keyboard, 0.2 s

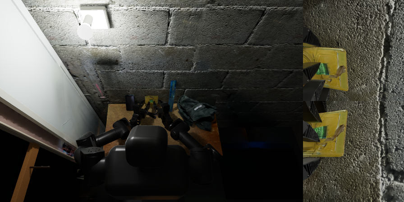R 34 1219 653, -35 31 88, 94 11 33, 30. L -46 1221 650, 36 30 88, 93 -11 -34, 29. Camera 1317, -1 88 48, 100 1 0

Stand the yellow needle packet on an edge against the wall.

R> f6 w2 x2 L> f6 w3 x2
